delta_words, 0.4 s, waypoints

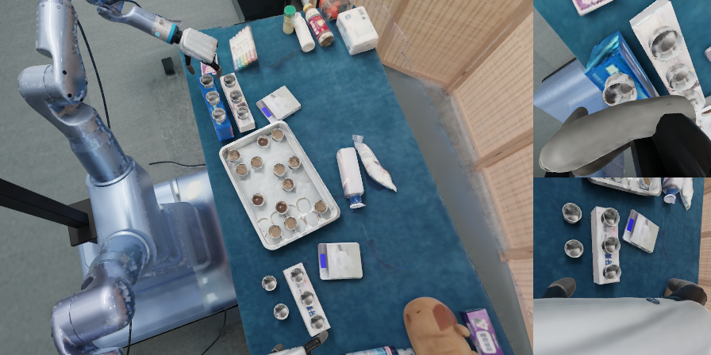R 80 846 -123, 33 82 47, 81 -51 31, 104, tips -16 71 134, -22 164 139, -31 77 83, -45 60 77, -63 68 61. L -198 916 647, -4 93 -36, 98 -4 -21, 70, tips 16 82 131, 27 142 140, 32 74 89, 50 64 80, 65 80 68. Camera 1062, 0 95 31, 100 0 0

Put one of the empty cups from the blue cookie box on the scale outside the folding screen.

L left 3 down 16 near 1 tipaway 1 cw 3 tipleft 2 close 1
